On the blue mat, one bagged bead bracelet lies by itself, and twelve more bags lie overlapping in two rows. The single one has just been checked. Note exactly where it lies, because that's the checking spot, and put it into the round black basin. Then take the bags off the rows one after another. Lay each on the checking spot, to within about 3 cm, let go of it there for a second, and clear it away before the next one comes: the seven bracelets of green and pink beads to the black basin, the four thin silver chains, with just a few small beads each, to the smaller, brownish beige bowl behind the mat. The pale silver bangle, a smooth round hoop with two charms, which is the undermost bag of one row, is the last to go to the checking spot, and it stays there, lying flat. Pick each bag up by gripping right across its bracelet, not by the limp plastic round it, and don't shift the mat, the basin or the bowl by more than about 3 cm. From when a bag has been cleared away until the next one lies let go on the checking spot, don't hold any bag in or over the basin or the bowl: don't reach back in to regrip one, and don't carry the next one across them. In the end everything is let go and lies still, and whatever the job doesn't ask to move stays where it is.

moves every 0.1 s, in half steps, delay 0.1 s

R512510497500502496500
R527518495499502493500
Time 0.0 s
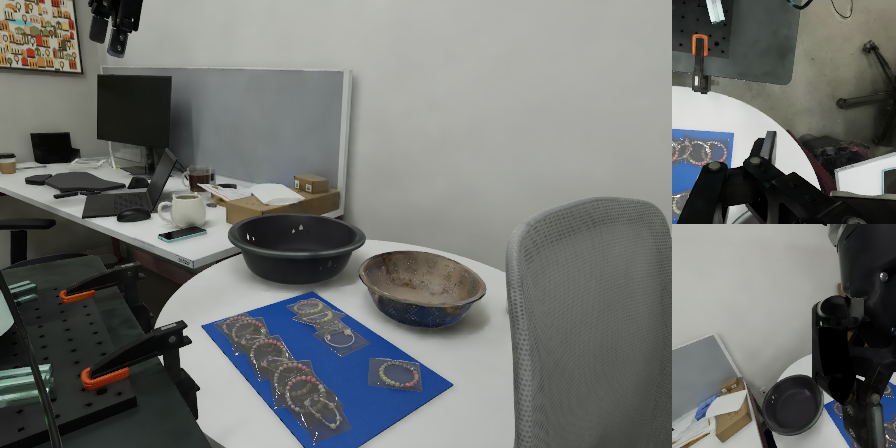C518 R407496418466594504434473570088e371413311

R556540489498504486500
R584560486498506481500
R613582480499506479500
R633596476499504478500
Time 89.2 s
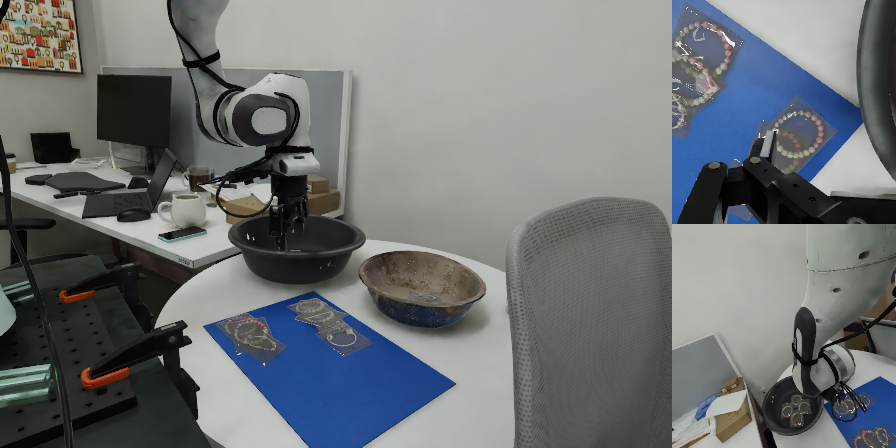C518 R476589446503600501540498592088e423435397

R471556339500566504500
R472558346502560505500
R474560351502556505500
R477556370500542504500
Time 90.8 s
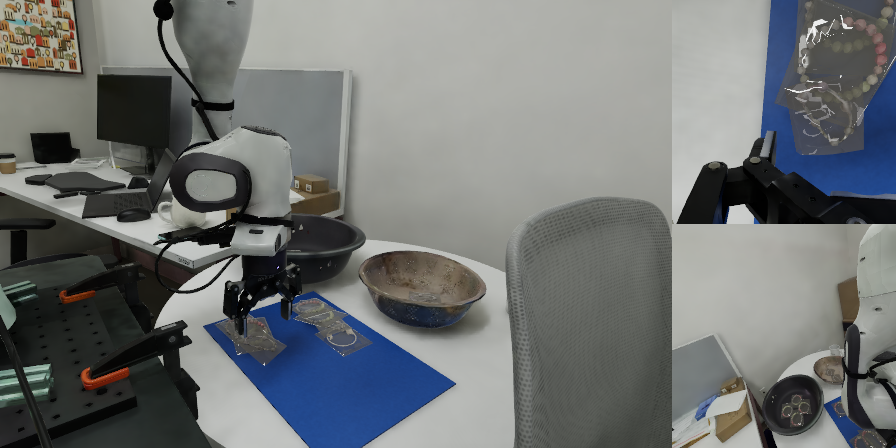C518 R470608406500600500573500568088e442441390

R500492500
R500494500
hold
hold
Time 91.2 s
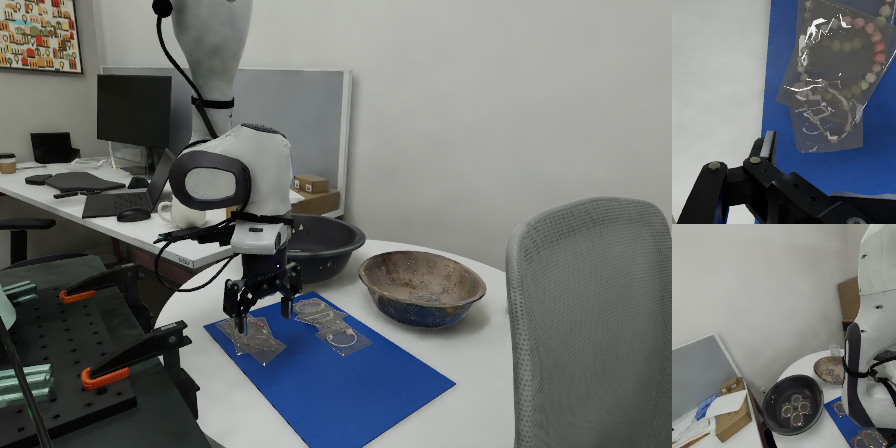C518 R470607406500600500573500568088e442440389

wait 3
R499514502
R497526501
R498546499
R499564497
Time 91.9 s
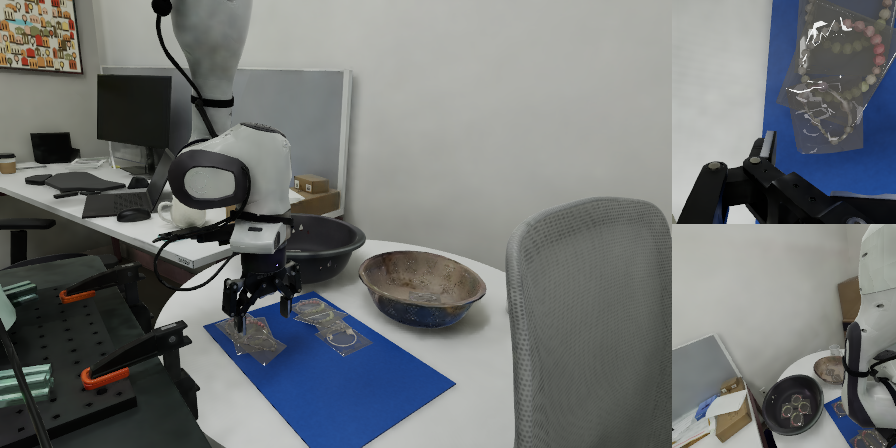C518 R469607406499600501573500568088e443441389

R503568499
R506568501
R509554504
R510540507
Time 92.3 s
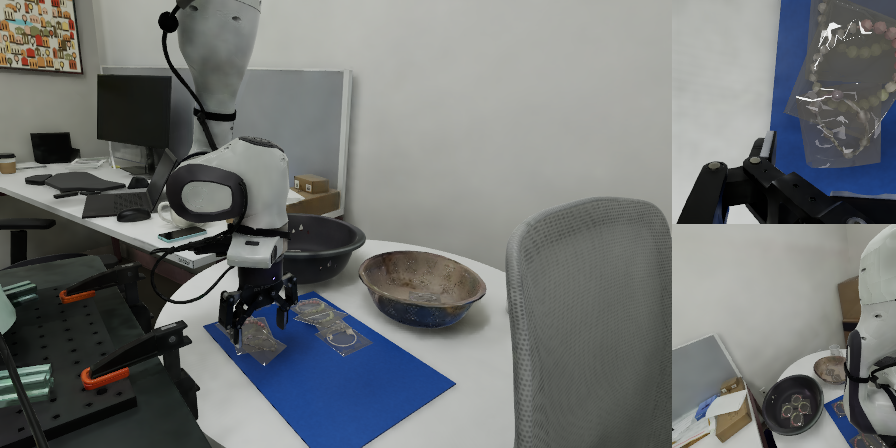C518 R468612405499600500573501568088e446445389

R512528508
R510522507
R509518504501500498460
R504514502500500500460
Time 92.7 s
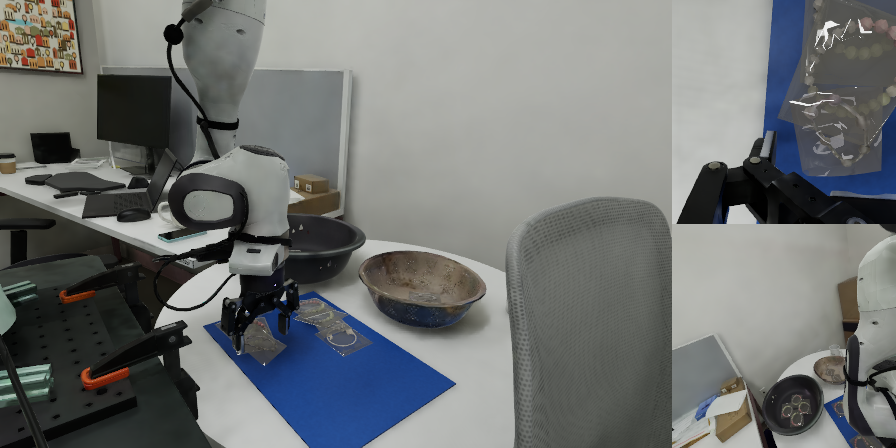C518 R469615406500600500573500568086e448448390

R503508499500500500460
R500504500500500500460
R500498500500500500460
R500498500500500500460
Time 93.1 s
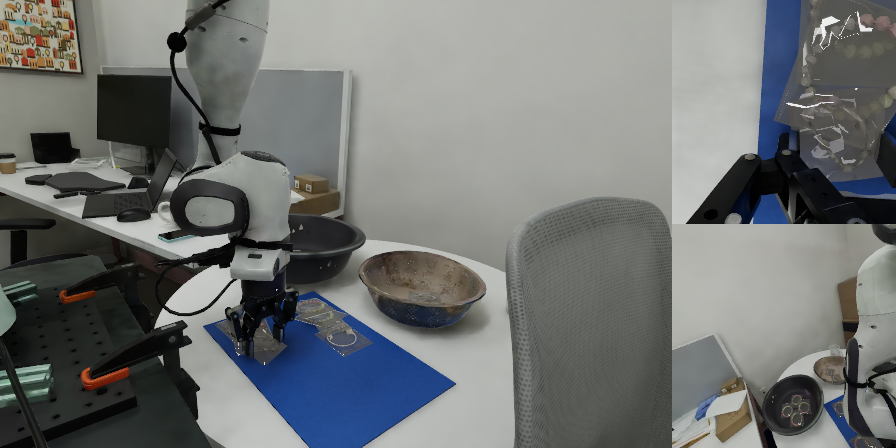C518 R470617406500600500574500568057e448450391

R505480498500500500460
R511464496500500500460
R528428493
R543394487
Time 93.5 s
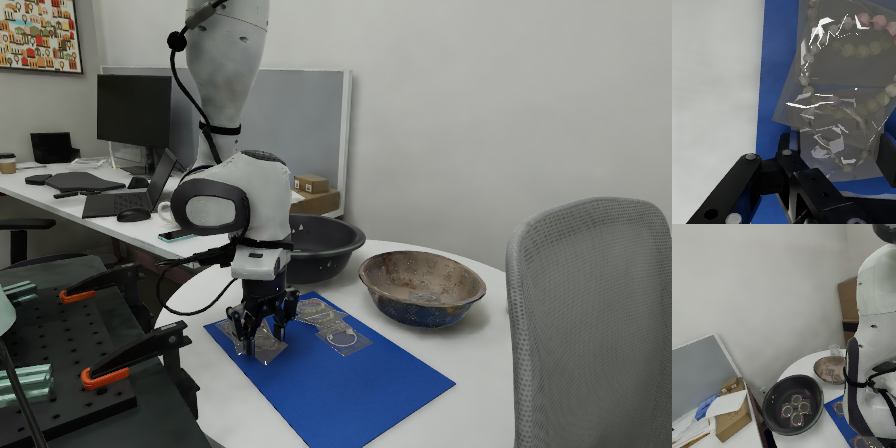C518 R472616406501600501574499568057e448448390

R566388478
R580392471
R605428465497498505490
R625464459497500505490
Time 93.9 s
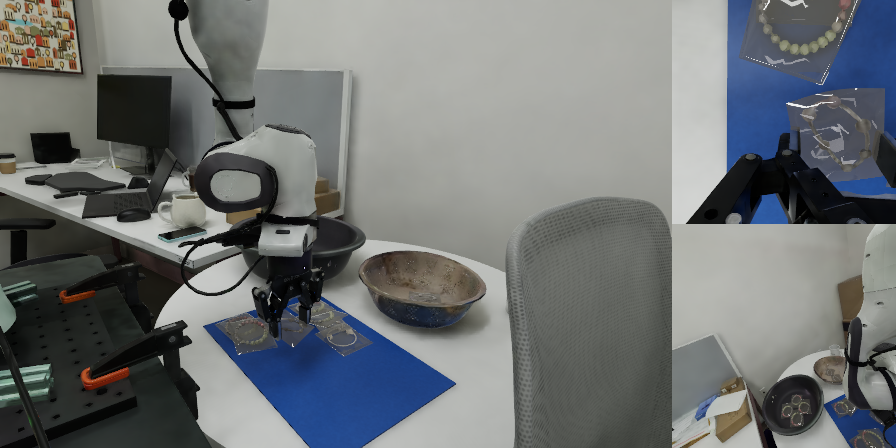C518 R486603403503600501574497568057e446441386

R644496456497500505490
R656516458499500506490
R655534462499500506490
R650546466499500506490
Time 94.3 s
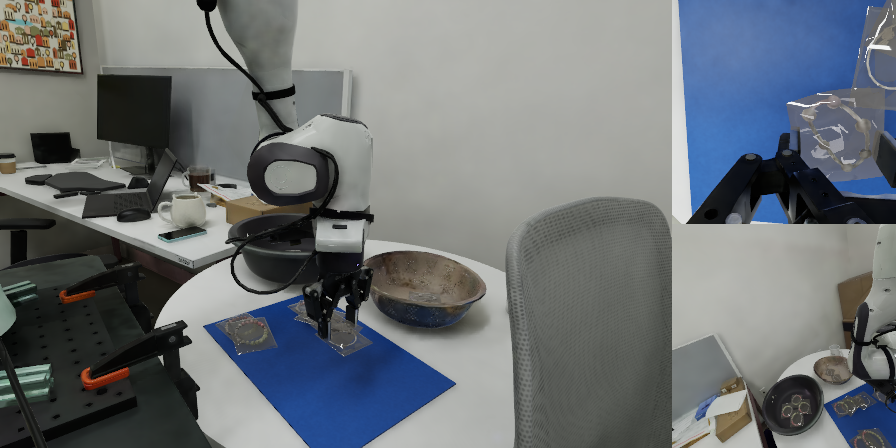C518 R506602397503600501574498568057e449441382

R624556476499498506490
R601560487499498506490
R565560497499498506490
R538556504497498505490
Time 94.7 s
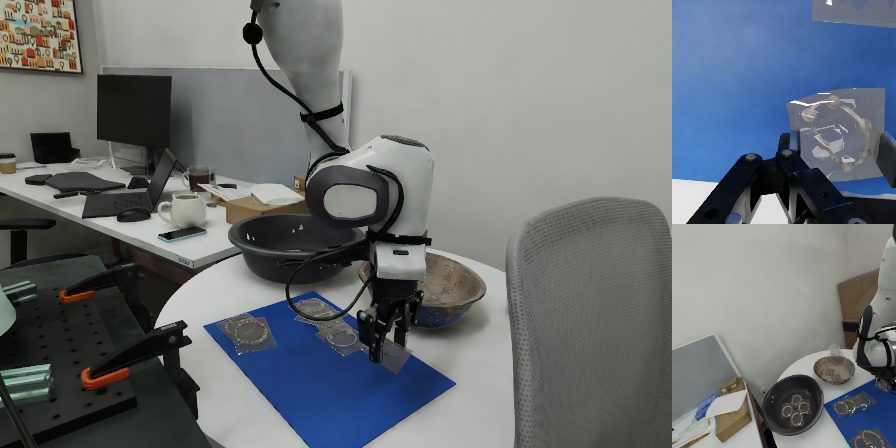C518 R524608391502600501574498567057e458451380

R517546510
R506534511
R501518512
R499506511
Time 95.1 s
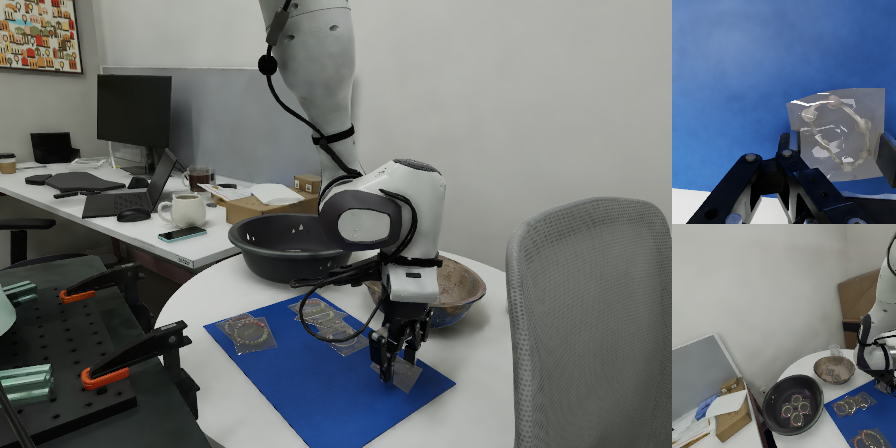C518 R528616390502600500573499568057e461459380

R498498510
R498494510
R496494509500500504531
R496494505501500503531
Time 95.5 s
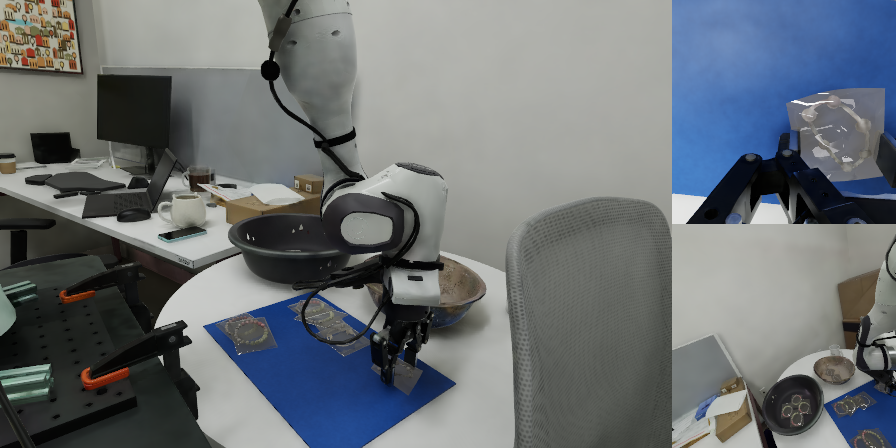C518 R528616392501600500573499568057e462460380

R495500502499500502531
R494504499499500502523
R496504500500500500513
hold
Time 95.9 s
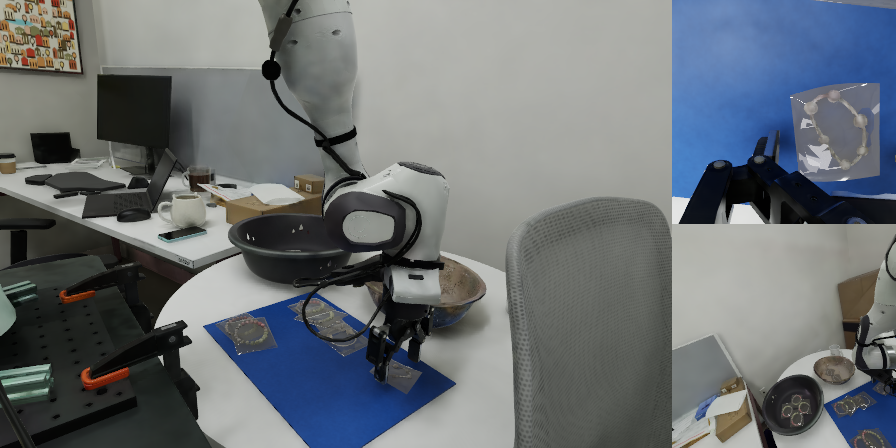C518 R528617392500600500573500568088e461460381

hold
hold
hold
hold
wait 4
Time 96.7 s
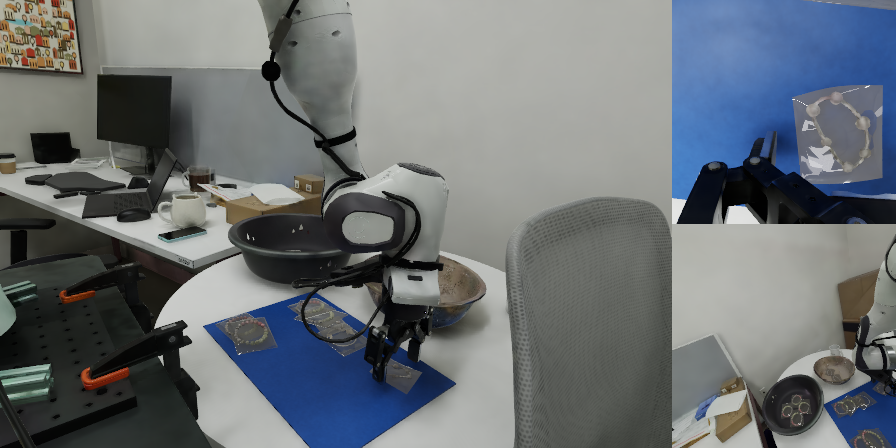C518 R527617392499600500573500568088e461460381

hold
R502500501500502500460
R502500501500502500460
R502500501498500499460
R502500501498500499460
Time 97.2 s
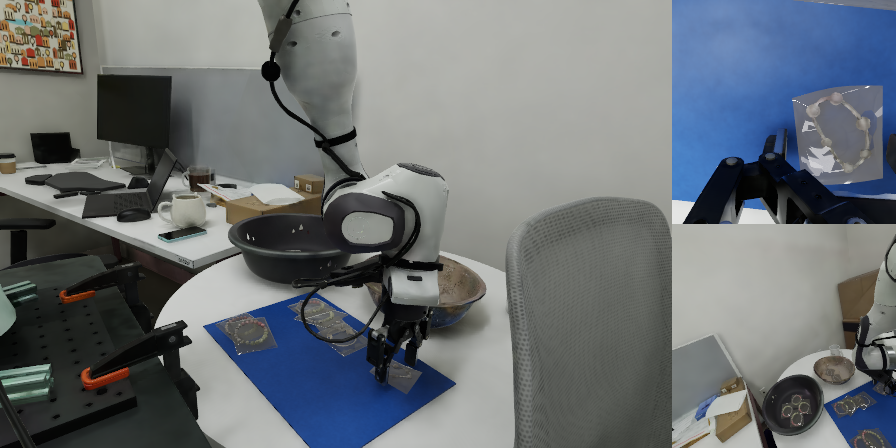C518 R527617392499600500573500568069e461460381

R501500498500500500460
R500500500500500500460
R501484498500500500460
R501468498500500500460
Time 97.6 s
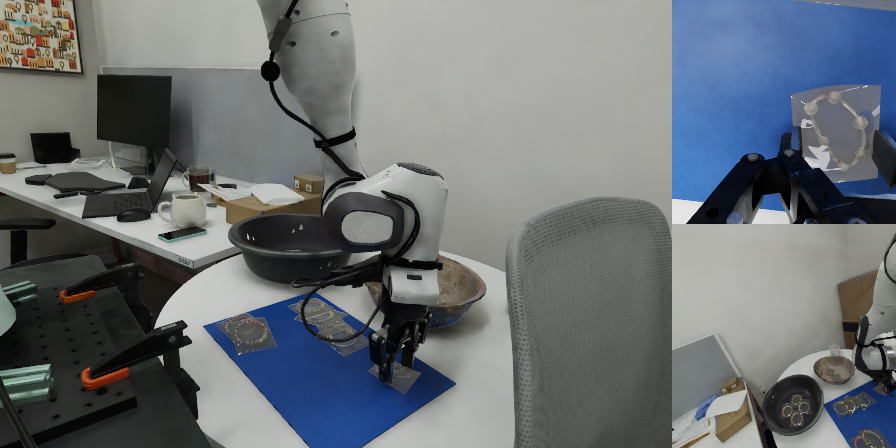C518 R527617392500600500573500568055e461460381

R505430509501498498490
R504392520501496498490
R505354542503488495490
R502330558505480494490
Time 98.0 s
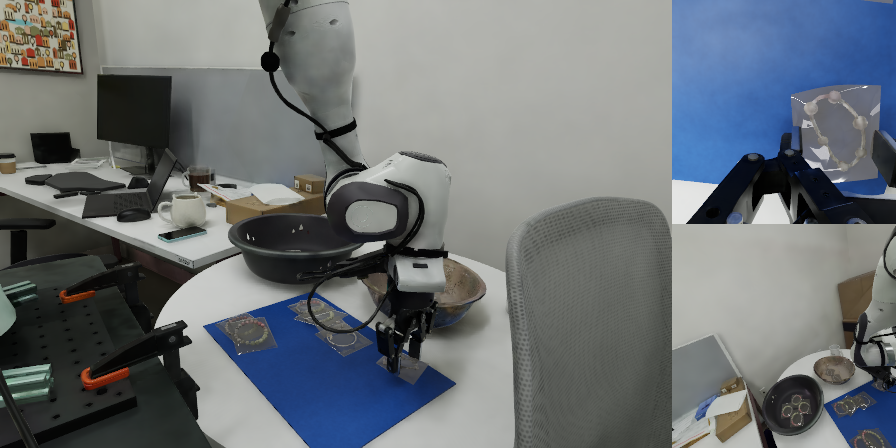C518 R532608395504600500572497569055e458455382

R499332583507470490490
R498344598506464487490
R501384617505458485490
R503420631504454482490
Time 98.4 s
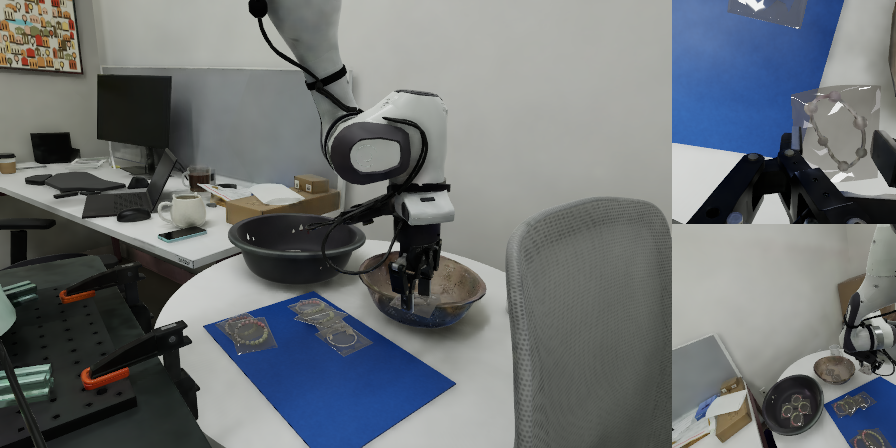C518 R536586412513599506560487579055e450444384

R514466641503452479490
R529498652505452476490
R547536650506452474490
R565568645506454472490
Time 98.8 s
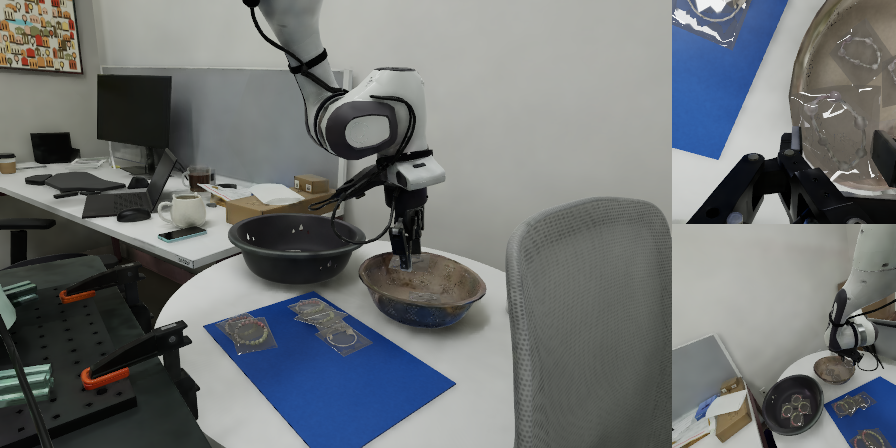C518 R537581431520597512541480589055e447444387

R578598627506456474490
R586616615506460474490
R584614594506466478490
R582606580507472481490
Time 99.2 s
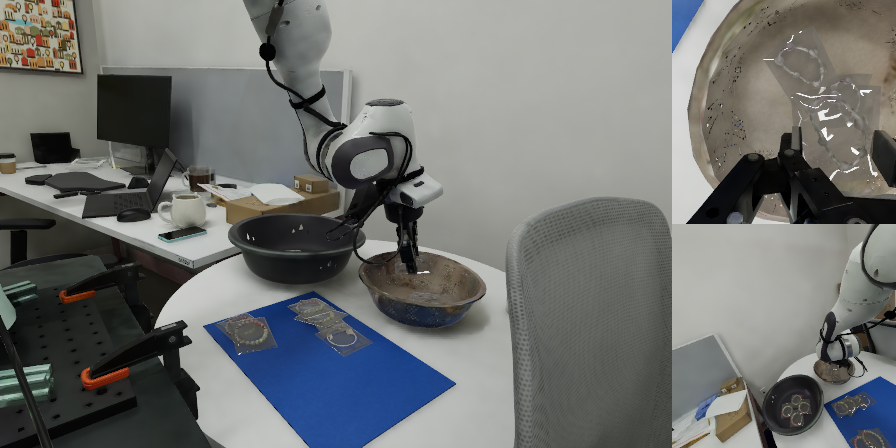C518 R545595452529594520517475595055e452462393

R572584562506480487490
R562566551506488492490
R551544537505494494490
R540530527503496497490
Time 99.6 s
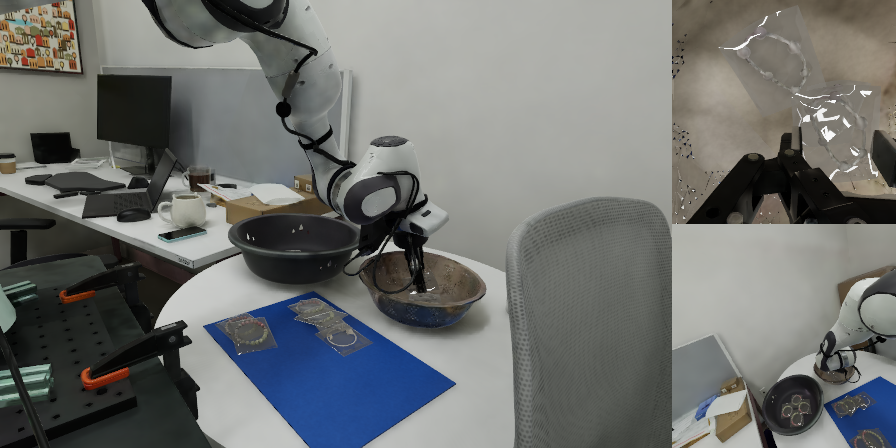C518 R551606458532592523509473596055e455478395

R527516517
R521508507
R517502501
R514500498
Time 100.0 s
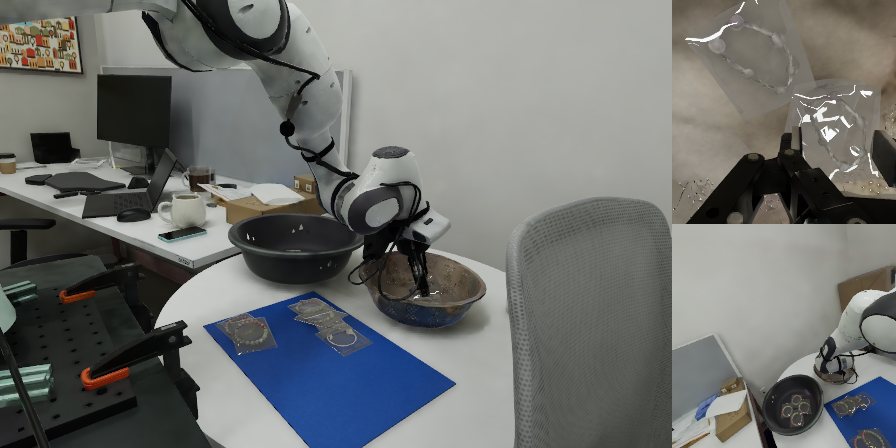C518 R553609461533591525507471595055e456485395

R511498496501498503533
R509500495498498504533
R507500494500500504533
R503500497501500503526
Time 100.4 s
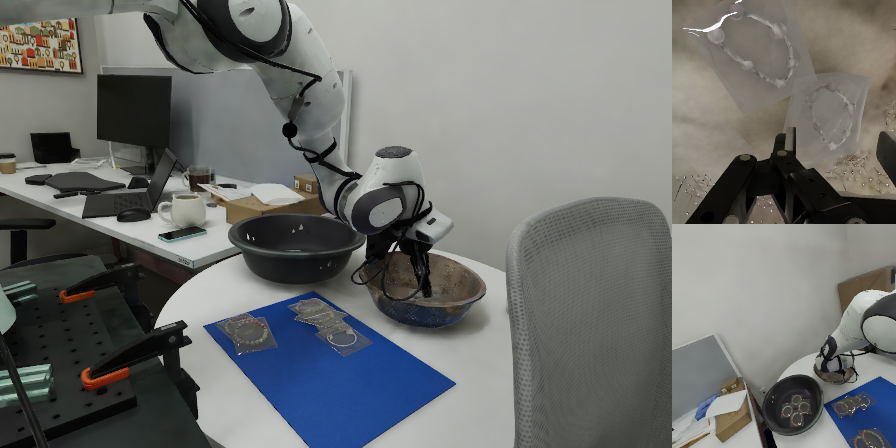C518 R555609461533591525507471596067e457486394

R499500502502502501516
R497502503502502501506
R496502505
R497502503
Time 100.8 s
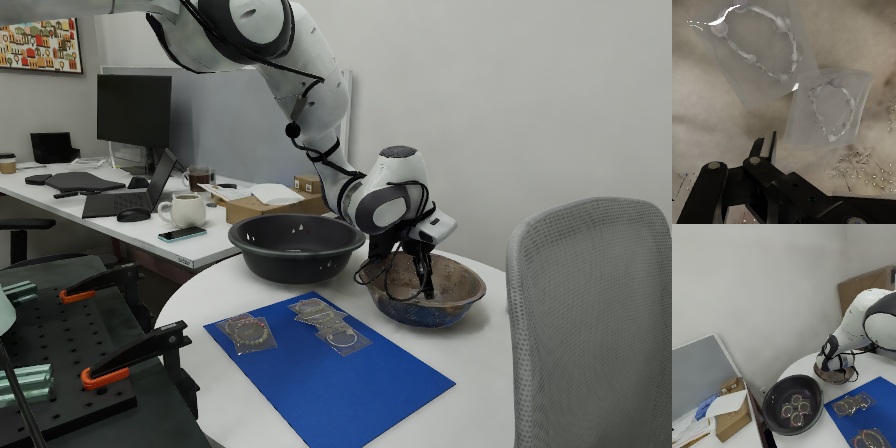C518 R555609461532591525507471595088e458486393

hold
hold
hold
hold
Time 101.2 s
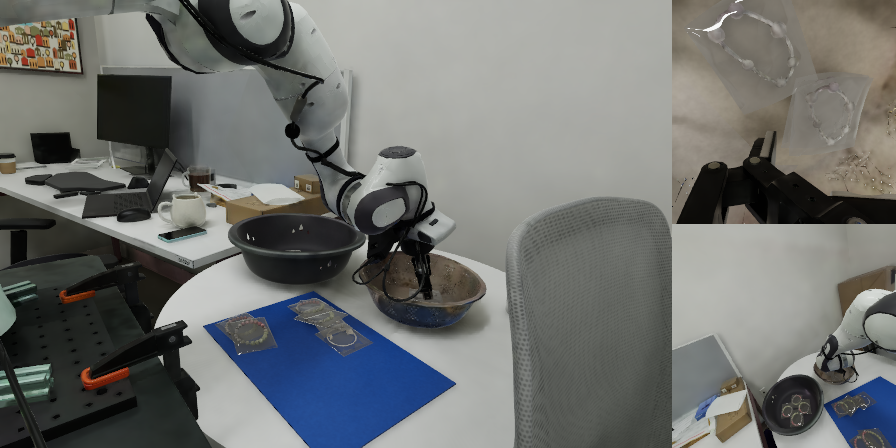C518 R555609461532591526508471595088e457484393

R494486495
R485472489
R467440476498502499500
R447408462497504501500
R414378447497514507500
R388356433496522514500
R356366416493534519500
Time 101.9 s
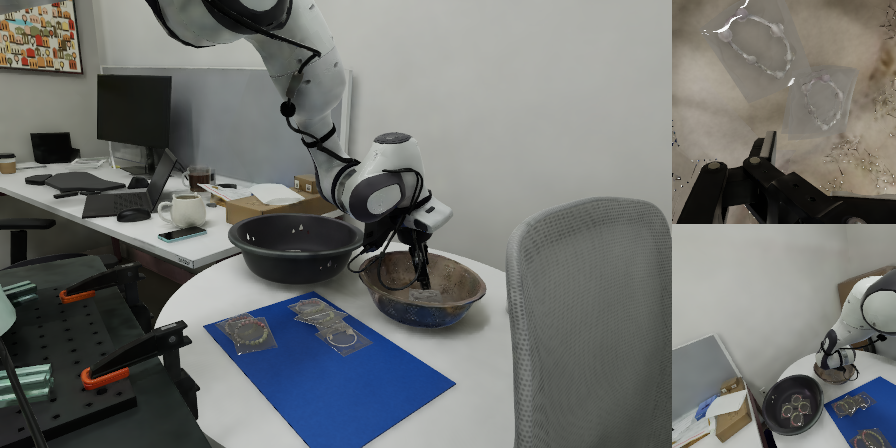C518 R550598459532592525512471595088e454471394

R332382400492540523500
R310426392490548526500
R297464386491550529500
R297496386490554531500
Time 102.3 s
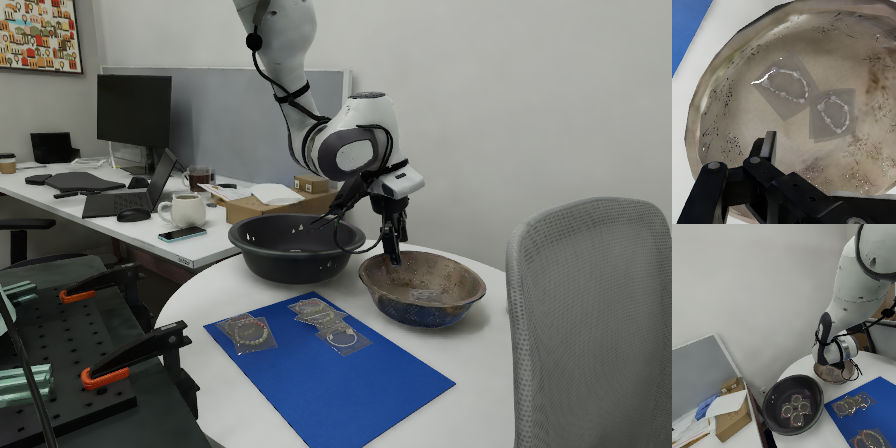C518 R533587451528595517530474592088e445452395

R305516387492554532500
R317528391493556530500
R326532395494554528500
R333536398494552526500
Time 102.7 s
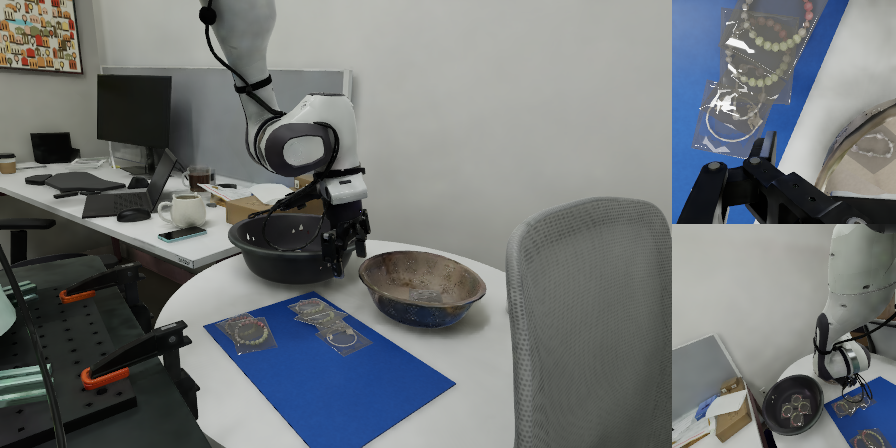C518 R506593438517598507556484581088e435443398

R335536404494550526500
R338536412496546522500
R345534417498542519500
R365526426499530513500
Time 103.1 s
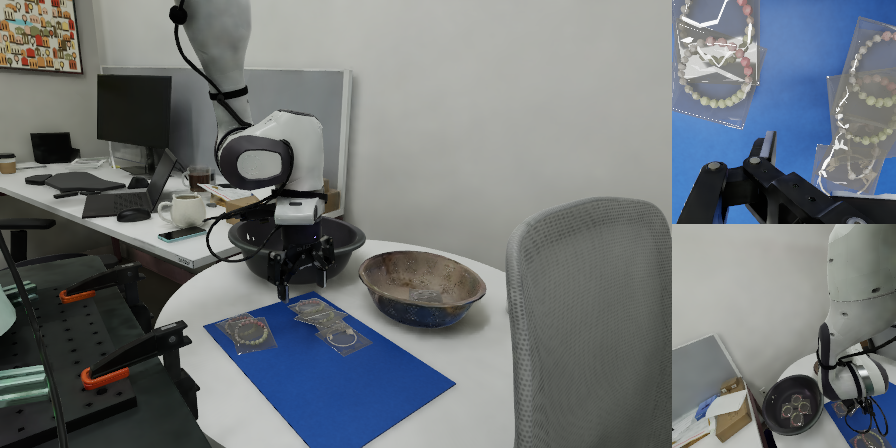C518 R480604424503600500577498564088e431442399

R385520434499522506500
R417510446501514503500
R441504455503510499500
R469496468502506496500
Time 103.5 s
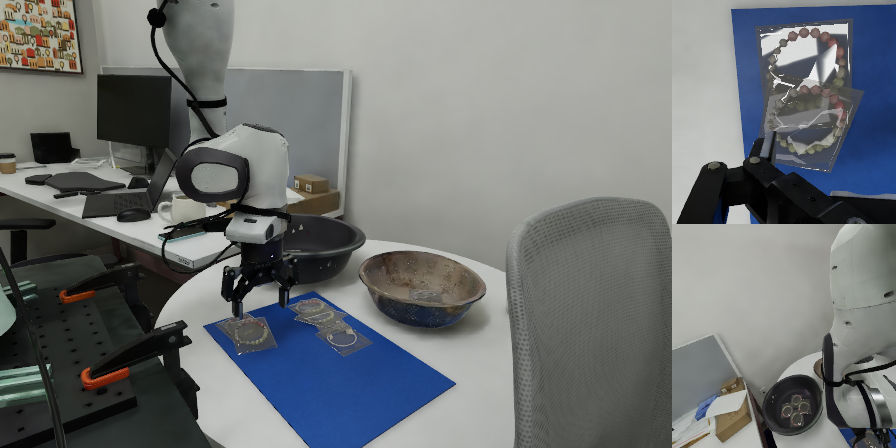C518 R464608418499600499582502558088e432442398

R487492476
R498490481
R500490485
R500490485
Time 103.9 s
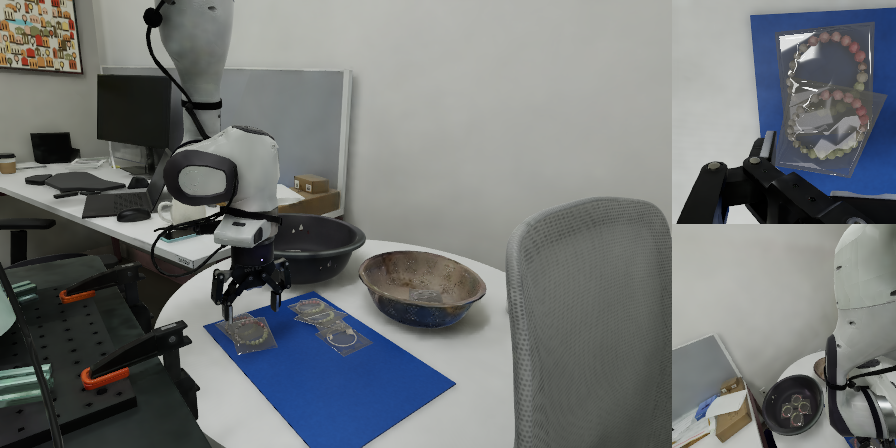C518 R463609417499600500582501557088e434442397

R500490485
R498490486
R498492490
R500492496
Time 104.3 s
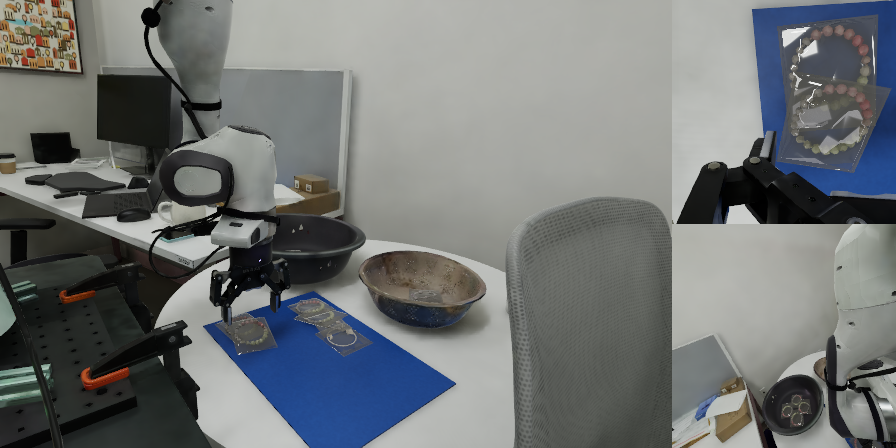C518 R462608415500600499583500556088e434442397

R500492500
R501492503
R499494502
R499496502
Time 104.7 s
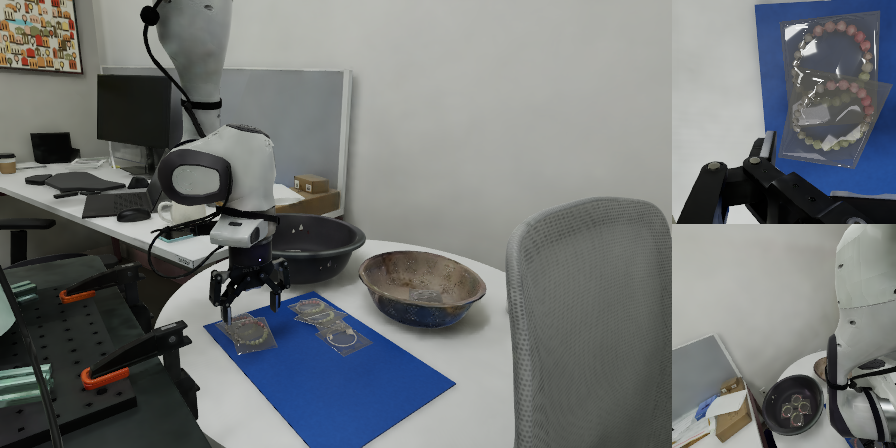C518 R463608415501600500583500556088e434442397

hold
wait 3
R498514499
R498526499
R498546499499498502500
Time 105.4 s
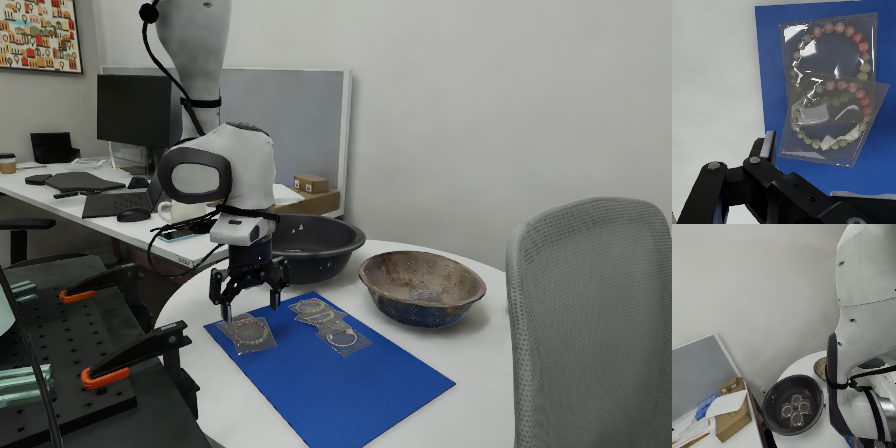C518 R462607415501600500583499557088e434441396

R501564498
R506568501
R510568502
R511554505
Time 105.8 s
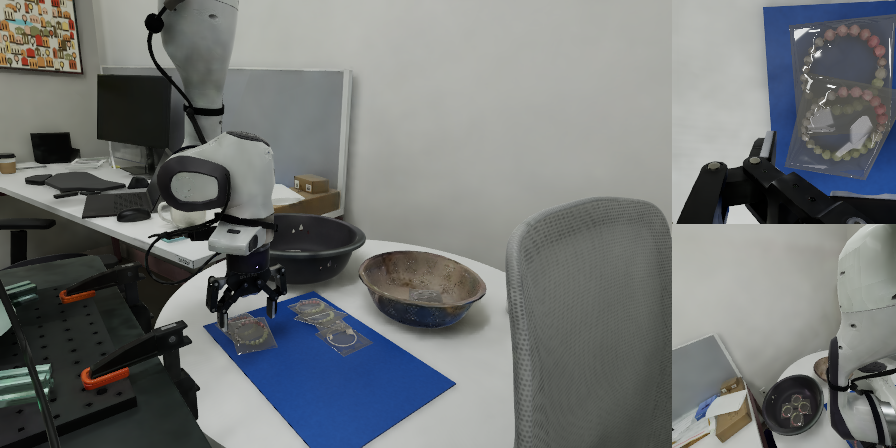C518 R461612414499600500582501557088e438445397

R512540508
R512528508
R512520508
R510518507502498496460
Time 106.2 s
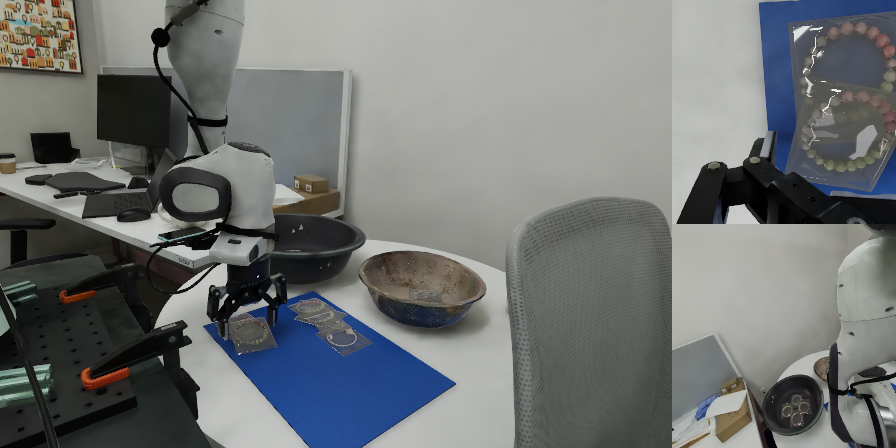C518 R461615414499600500582501557088e439448397

R509518504502498496460
R507518503501498498460
R504516500500498500460
R507498499500498500460
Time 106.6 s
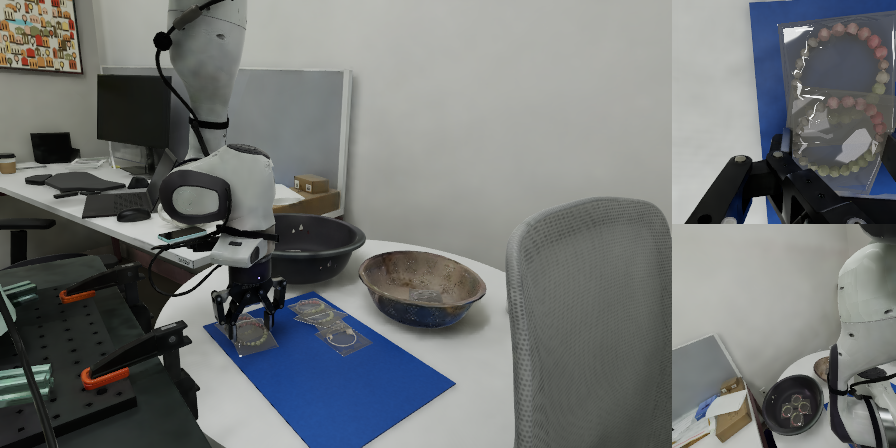C518 R462616415500600500582500557066e441449397

R512484497500498500460
R528450491500498500460
R544418485
R574400473
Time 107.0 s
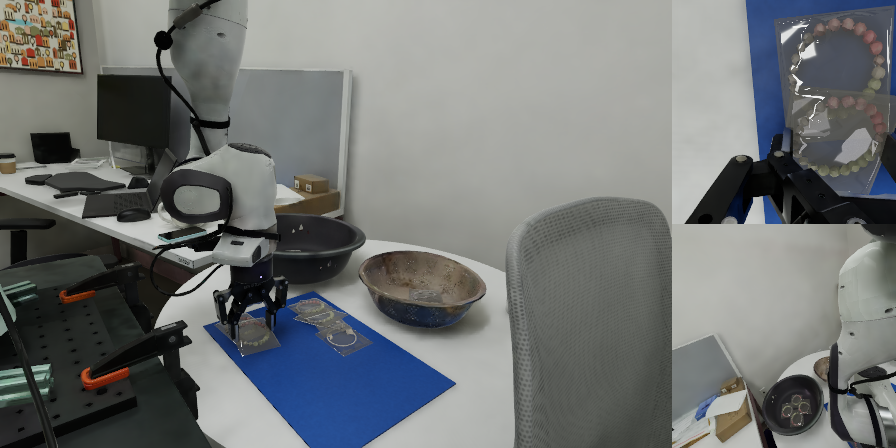C518 R465615414501600501582499557066e440448397

R589392464
R608418453497498505490
R620448446497498505490
R631480442497498505490
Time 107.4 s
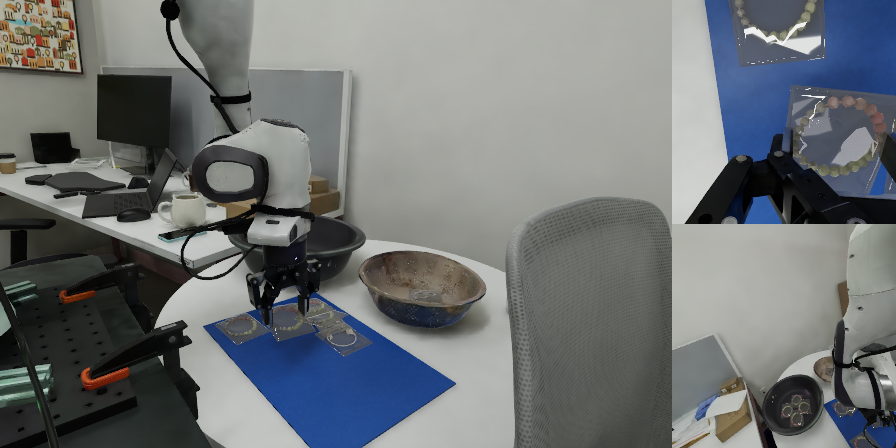C518 R481604409503600501582497557066e439440392

R638504445499498506490
R646520447499498506490
R651530446499498506490
R641540453497498505490
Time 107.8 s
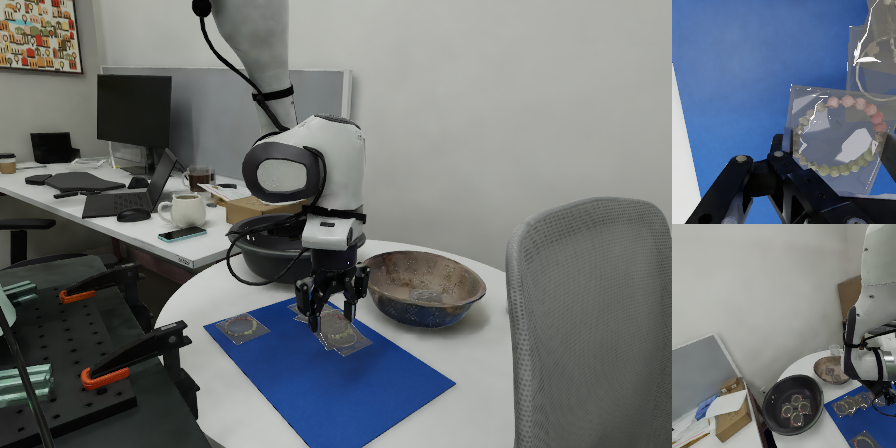C518 R506602399503600501582497557066e447443387

R629546461497498505490
R603552473497498505490
R581556482497496505490
R553556491497496505490
